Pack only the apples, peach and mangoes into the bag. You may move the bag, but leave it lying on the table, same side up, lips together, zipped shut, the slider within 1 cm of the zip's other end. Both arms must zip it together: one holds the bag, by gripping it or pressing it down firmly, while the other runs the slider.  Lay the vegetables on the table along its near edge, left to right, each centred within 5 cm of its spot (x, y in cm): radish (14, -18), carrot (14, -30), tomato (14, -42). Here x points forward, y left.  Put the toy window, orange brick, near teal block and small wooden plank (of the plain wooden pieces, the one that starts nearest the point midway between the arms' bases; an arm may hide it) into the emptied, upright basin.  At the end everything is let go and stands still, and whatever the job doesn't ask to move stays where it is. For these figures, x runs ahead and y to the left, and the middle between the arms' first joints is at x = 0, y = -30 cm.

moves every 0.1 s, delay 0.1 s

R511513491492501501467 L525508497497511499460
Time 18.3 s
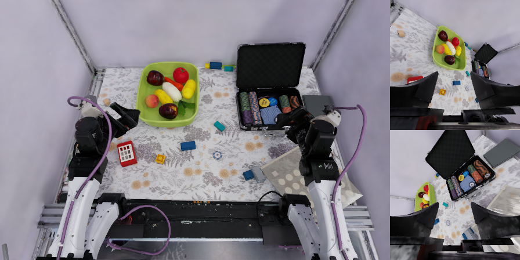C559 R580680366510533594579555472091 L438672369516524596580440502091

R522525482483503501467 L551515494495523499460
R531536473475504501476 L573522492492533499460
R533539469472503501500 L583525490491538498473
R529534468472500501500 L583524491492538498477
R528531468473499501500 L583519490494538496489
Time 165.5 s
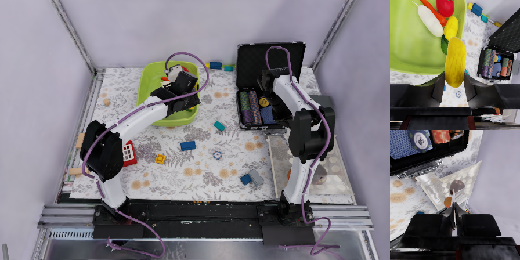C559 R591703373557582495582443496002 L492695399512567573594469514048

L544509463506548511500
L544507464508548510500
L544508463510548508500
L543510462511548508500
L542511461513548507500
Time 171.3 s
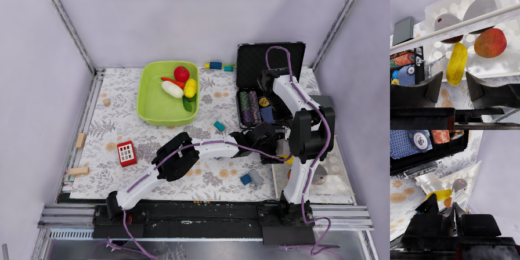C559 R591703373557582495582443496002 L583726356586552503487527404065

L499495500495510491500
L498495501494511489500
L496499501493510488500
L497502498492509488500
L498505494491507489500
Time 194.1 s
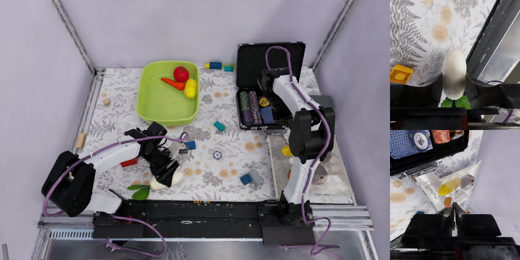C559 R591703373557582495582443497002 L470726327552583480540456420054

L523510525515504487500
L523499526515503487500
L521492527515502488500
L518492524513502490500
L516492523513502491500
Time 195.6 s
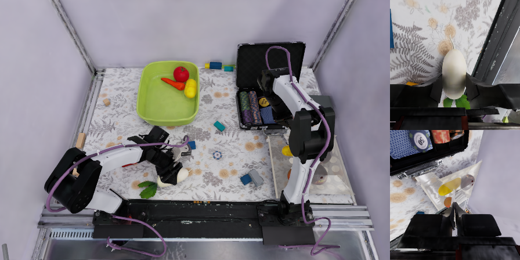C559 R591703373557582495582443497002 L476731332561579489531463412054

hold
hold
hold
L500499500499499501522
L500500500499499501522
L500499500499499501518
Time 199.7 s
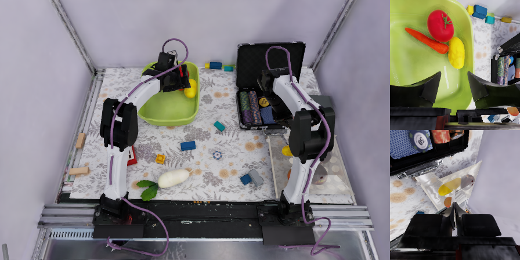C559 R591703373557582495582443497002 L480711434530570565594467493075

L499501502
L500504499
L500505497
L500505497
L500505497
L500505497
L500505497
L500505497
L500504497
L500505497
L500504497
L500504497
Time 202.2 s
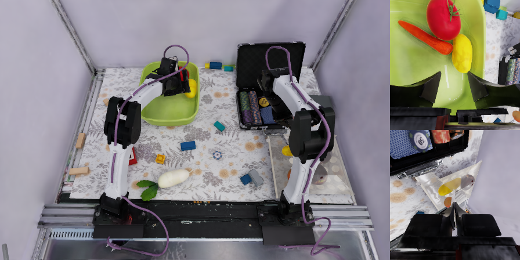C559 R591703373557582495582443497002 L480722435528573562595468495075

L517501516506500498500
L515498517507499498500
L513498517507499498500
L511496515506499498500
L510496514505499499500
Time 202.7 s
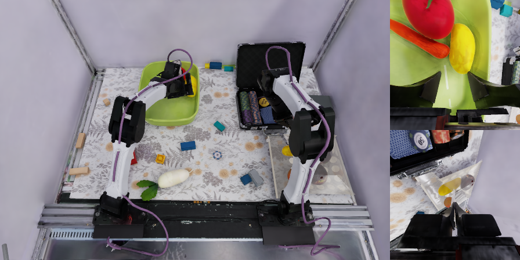C559 R591703373557582495582443497002 L484728437529573562594467495075

L511495513505499499500
L511495513506499499500
L511498512505499499500
L511499512505499499500
L509498512505499499500
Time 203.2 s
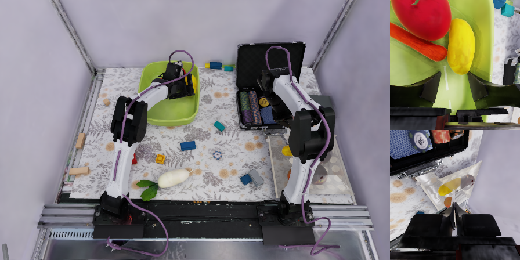C559 R591703373557582495582443497002 L485730438529572563594467494075

L508496511504499499500
L507496509504499499500
L507497508503499499500
L506497507503499500500
L506496507503499500500
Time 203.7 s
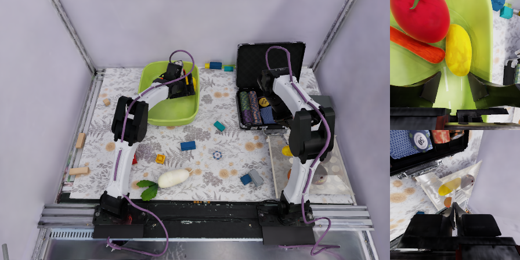C559 R591703373557582495582443497002 L485730440529571564594467494075

L506497506
L505497505
L505497504
L503497503
L502497502
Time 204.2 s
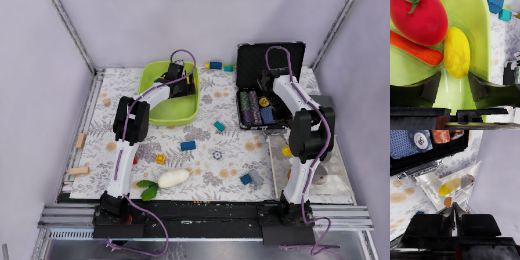C559 R591703373557582495582443497002 L487730441528570565594467494075

L501497501
L500497501
L500497501
L500497501
L500497501
L500497501
L500498500
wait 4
L501498500500500499509
L502498500500500499509
L502498503500500499507
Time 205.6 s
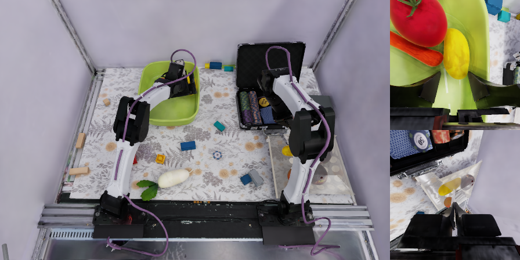C559 R591703373557582495582443497002 L487730441528570566594467494080

L502498506
L502498508
L501502508
L499508506497500501500
L497511505496501501500
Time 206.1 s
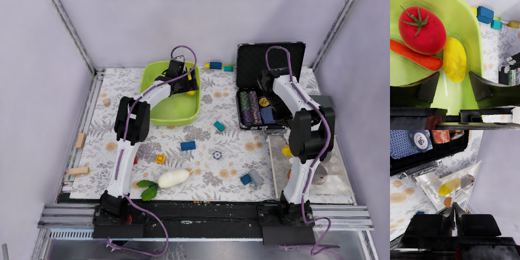C559 R591703373557582495582443497002 L488726445529567569594466493083

L496512502496501501500
L495512499495501501500
L495511497495501501500
L495511497496501501500
L495510497496500501500
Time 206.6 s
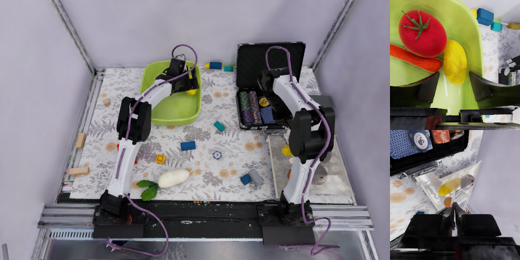C559 R591703373557582495582443497002 L489727447529567568594466493083

L495510496496500501500
L496510496496501501500
L498508497497501501500
L499504498
hold
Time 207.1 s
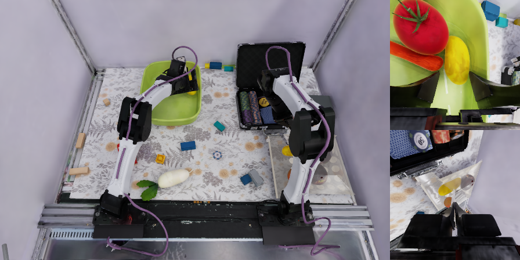C559 R591703373557582495582443497002 L488730446528570566594467494083

L499498500
L500498501
L500498501
hold
hold
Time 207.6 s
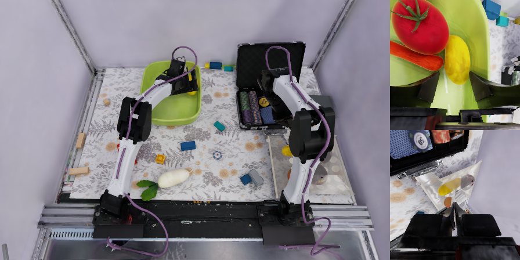C559 R591703373557582495582443497002 L488730446529570565594467494083

hold
hold
L500499501501500500460
L500499501501500500460
L500499500501500500470
L499500500500499500490
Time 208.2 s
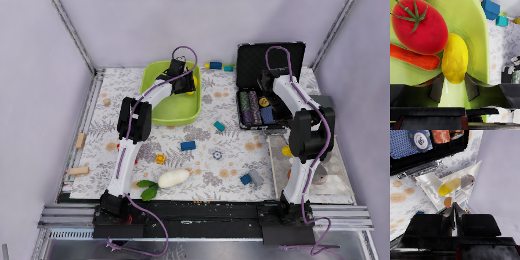C559 R591703373557582495582443497002 L488729446529570565594467494054

L499500500500499500491
L499500500500499500491
L500499500
L500499500
L498492496
L497485493
L497468481
L497449470
L506431455
L516415450503499498490
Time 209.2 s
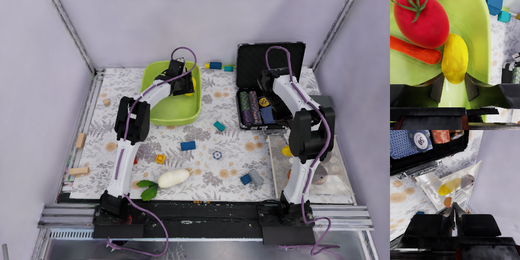C559 R591703373557582495582443497002 L486727441528572563595468495053

L528412442504502499490
L535421433503504500490
L535449429503515503490
L529476427503524507490
L525497430505532510490
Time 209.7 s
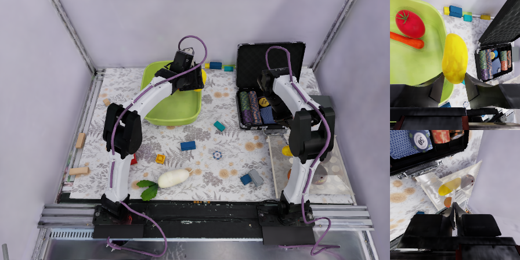C559 R591703373557582495582443497002 L499698422535567566593467483053

L528503435508538510490
L535500438512543507490
L540493439515546505490
L541488439518547502490
L541486439519548501490
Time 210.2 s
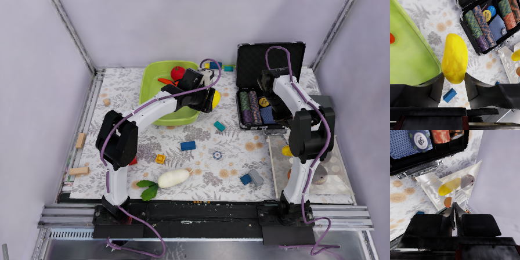C559 R591703373557582495582443497002 L509704398551571549581481444053

L540487439519548499490
L540489439519548498490
L539491438519547497490
L538492436519547496490
L541493436519547495490
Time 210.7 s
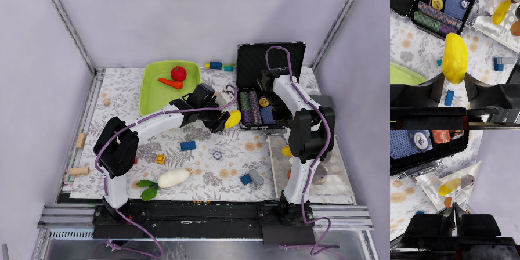C559 R591703373557582495582443497002 L524706378570566527540495408053

L544494436520548493490
L547497444517542493490
L548505451514537494490
L547514463509527496490
L547518475506521497490
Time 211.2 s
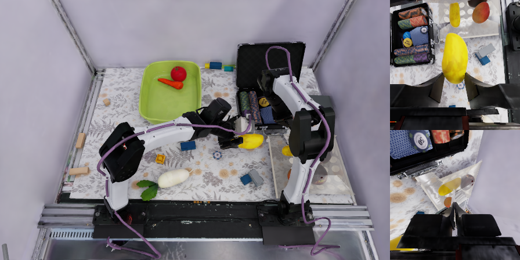C559 R591703373557582495582443497002 L540706359579561502492514401053

L547515484504514497490
L548510488502511496490
L548508489501508496490
L548510489500507497490
L545513488500506498490
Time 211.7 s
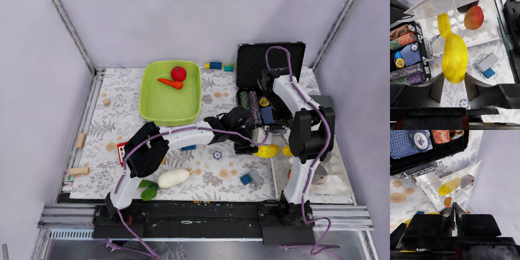C559 R591703373557582495582443497002 L557714356579561494479518404053

L542516487499505499490
L533517487498504500490
L526517488498503501490
L520517488498502502490
L519516489497501503490
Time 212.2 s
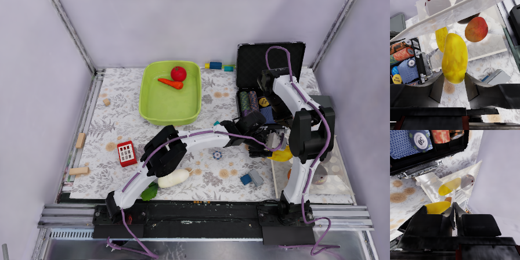C559 R591703373557582495582443497002 L571720355580559490474520405053

L518517488497500503490
L518519488497500503490
L511516488497499504490
L506512490497499503490
L502506492497499503490
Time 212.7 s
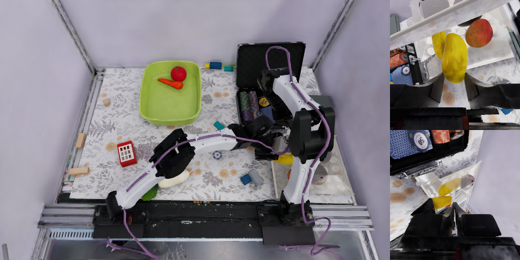C559 R591703373557582495582443497002 L577725354580560489473519406053

L502502493
L502502493
L502502493
L501503494
L500504494
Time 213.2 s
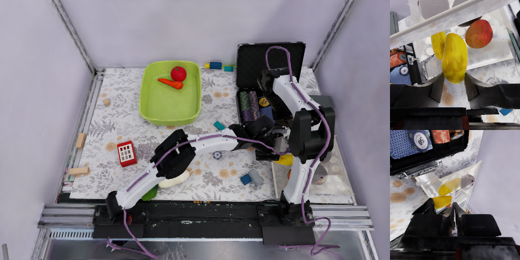C559 R591703373557582495582443497002 L577725353579560489474518405053

L500504496
L500502499
hold
L500498502
L500498501
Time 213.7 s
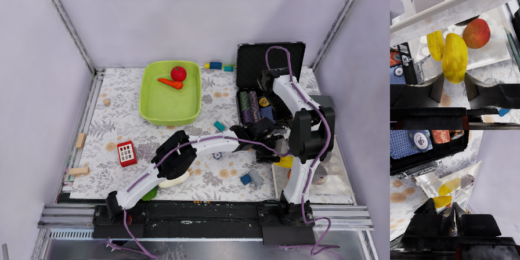C559 R591703373557582495582443497002 L577727352578561488473516405053

L500498501
L500498501
L500498501
L500498501
hold
hold
L500498501
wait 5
L500499501501500499521
L500499501501500499521
L500499501501500499518
hold
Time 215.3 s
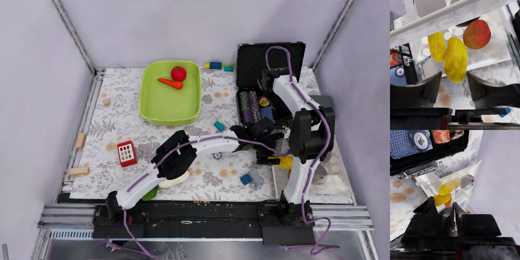C559 R591703373557582495582443497002 L578726352579561488473516405072

L498501500
hold
L499498500
L498494500502504498500
L498491500504508496500
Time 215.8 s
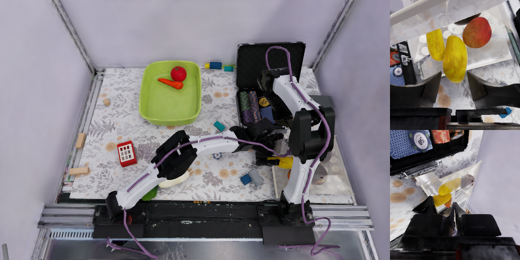C559 R591703373557582495582443497002 L577728352578561488473516405073

L496489500506512494500
L497483497506515491500
L498477498505516488500
L500473499504516486500
L502475499501514485500
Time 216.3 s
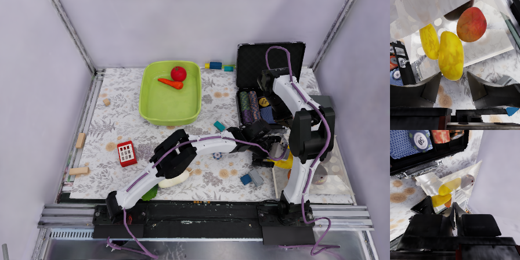C559 R591703373557582495582443497002 L575730352578560483464522409073

L503479497497512486500
L504483495494508487500
L505486494491506488500
L505488494490504489500
L505488494488502490500
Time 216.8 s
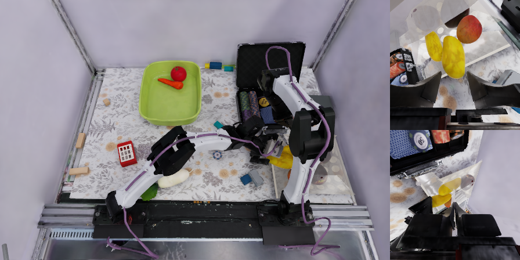C559 R591703373557582495582443497002 L575728352584549476460525412073

L504491495487501491500
L503494495486500493500
L503497495486500493500
L503499495486500494500
L502503495486500495500
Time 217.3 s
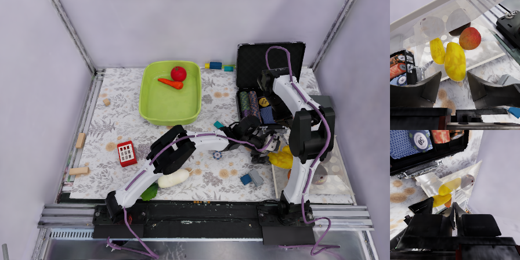C559 R591703373557582495582443497002 L577725352589538473464519409073

L502507496485500495500
L501512496485499496500
L501517496484500497500
L499521496487500499500
L498522495490501501500
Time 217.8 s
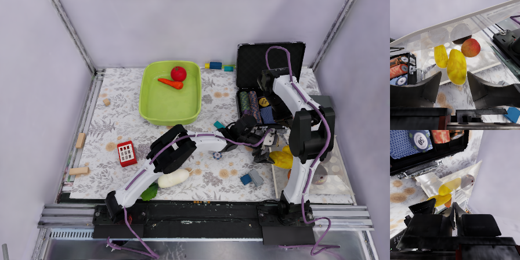C559 R591703373557582495582443497002 L578722352593526472468512406073

L497520496493502502500
L498518496494502502500
L497519496495502503500
L497520497495502503500
L497519497496502504500
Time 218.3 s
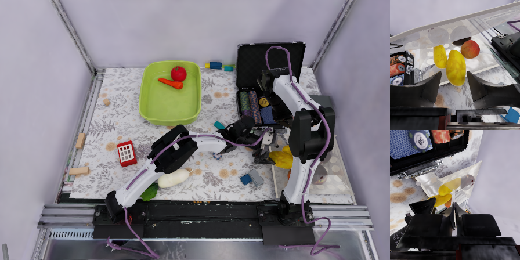C559 R591703373557582495582443497002 L578723352593523471469508405073

L498514498497501503500
L499505500
L501497500
L501495500
L501495501
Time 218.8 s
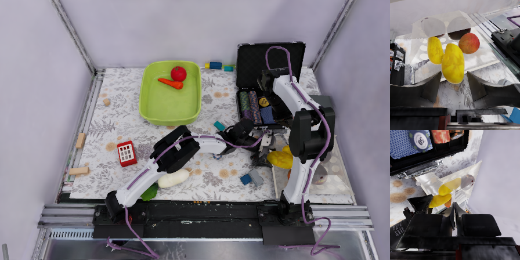C559 R591703373557582495582443497002 L577728351592525469467503406073

L501495501
L501495501
L501495501
L501495501
L502494501
L502494501
L502494501
L502495501
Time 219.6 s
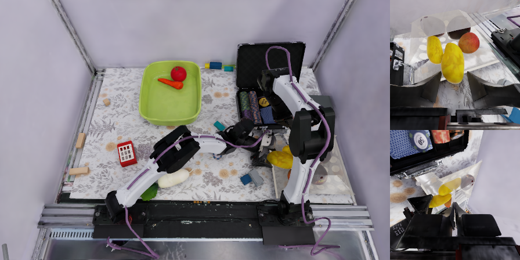C559 R591703373557582495582443497002 L577728351592525469467502406073

L501495501
L501496501
L501496501
L501497500
L501497500
L500497500
L500497500
L500497500501500499467
L500498500501500499467
L500498500501500499475
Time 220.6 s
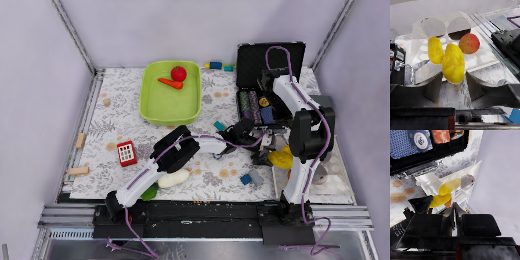C559 R591703373557582495582443497002 L577728351592525469467503406059

L500498500501500499487
L500498500501500499488
L500498500501500499488
L500498500
L500498500
L504493499
L507489497501500497490
L512489496502501496490
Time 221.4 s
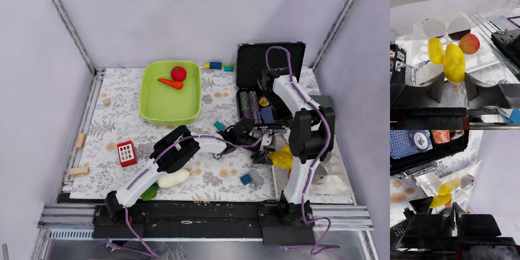C559 R591703373557582495582443497002 L577728351592525469467503406053

L517488496502500494490
L522490495503500493490
L524495491502501493490
L524506488501501495490
L525514488500501496490
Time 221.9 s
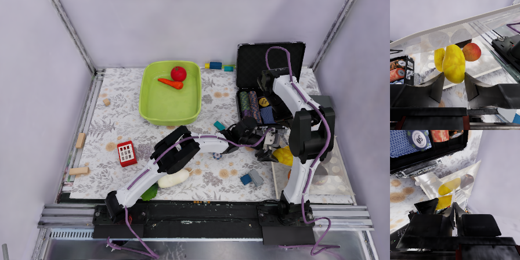C559 R591703373557582494582443497002 L582722351593520470467510406052

R499501502 L520514491500501496490
R499501502 L519513491500501496490
R499501502 L517513492500501496490
R499501502 L518513492500500496490
R499501502 L515513492499500497490
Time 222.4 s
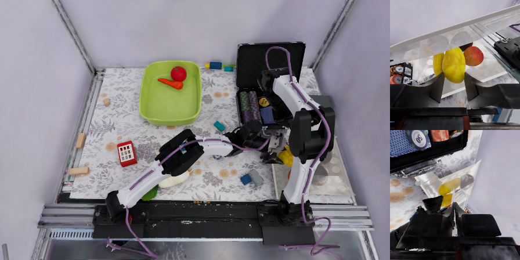C559 R591703372557582494582443497002 L587723350594517469467513407052

R499501502 L514512492499500497490
L514512493
L515513492499501497490
L516513491500501497490
L513513491
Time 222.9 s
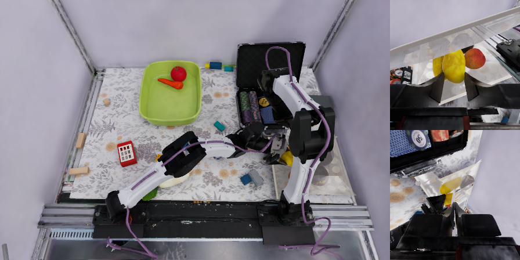C559 R591703372557582494582443497002 L590723349594515469467515407052

L511513492
L508513492
L507513493
L507513493
L507513493
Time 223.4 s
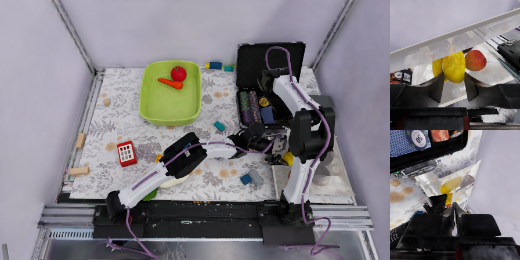C559 R591703373557582494582443497002 L592723348594514469467516407052

L506513494
L503512494
L500511496498500502490
L498511498497500503490
L497510499498500504490
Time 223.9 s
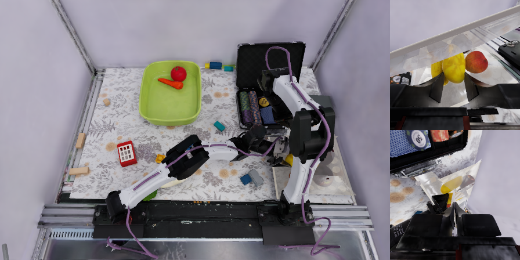C559 R591703373557582494582442497002 L594724347594510468467518407052

L497510501498500504490
L497510501498500504490
L497509501498500503490
L497509501498500503490
L497509501499500503490
L497509501499500503490
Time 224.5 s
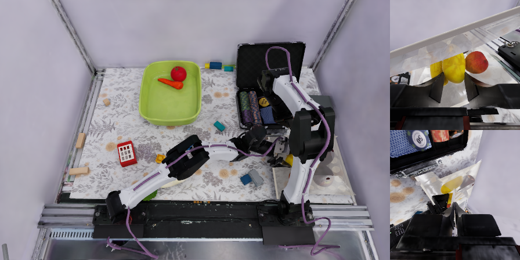C559 R591703373557582494582443497002 L594724347594510468467517407052

L497508501
L498508501
L498507501
L498506501
L498505501
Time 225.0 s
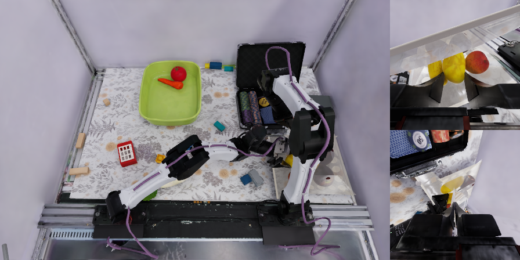C559 R591703373557582494582443497002 L594725346594512468467516407052

hold
L500498501
L501494501
L501491501502500497490
L501492501502500497490
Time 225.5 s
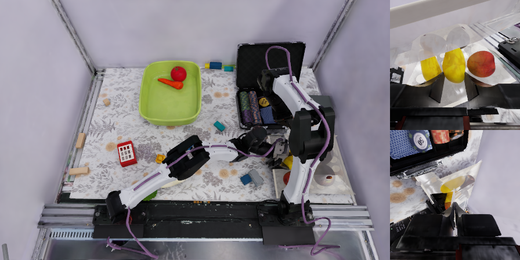C559 R591703373557582495582443497002 L593728346594514468466513407052

L501492501502500497514
L501492500501500497510
L501492500501500497508
R501500498 L501493501
R501500498 L501494501
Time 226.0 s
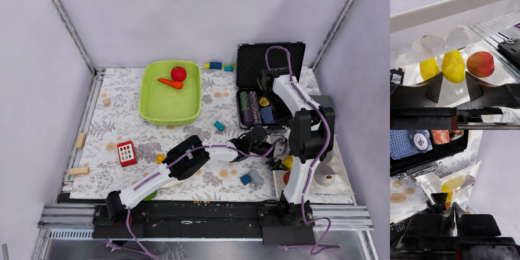C559 R591703373557582495582443497002 L593728346594514468466514407062

R500500498 L501494501
R500500498 L499490501
R500500498 L497487502501501499500
R500500498 L495483503
R500500498 L495474503501503499500
